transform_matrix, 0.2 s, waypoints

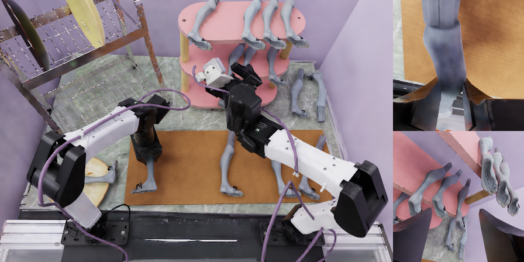R 378 -120 331, 100 3 -2, 4 -65 76, 67. L 222 149 85, 10 4 -99, 32 -95 -1, 29. Camera -184 19 944, 52 -2 -86, 0 -100 3
right matrix: -0.010 0.036 0.999 0.378 0.758 -0.652 0.031 -0.120 0.652 0.758 -0.021 0.331; gripper: 0.067
left matrix: 0.942 0.322 0.099 0.222 0.319 -0.947 0.045 0.149 0.108 -0.011 -0.994 0.085; gripper: 0.029

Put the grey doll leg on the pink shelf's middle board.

right matrix: -0.001 0.057 0.998 0.349 0.575 -0.817 0.048 -0.108 0.818 0.574 -0.032 0.311; gripper: 0.068
left matrix: 0.915 0.388 0.108 0.229 0.387 -0.922 0.033 0.145 0.112 0.012 -0.994 0.103; gripper: 0.000
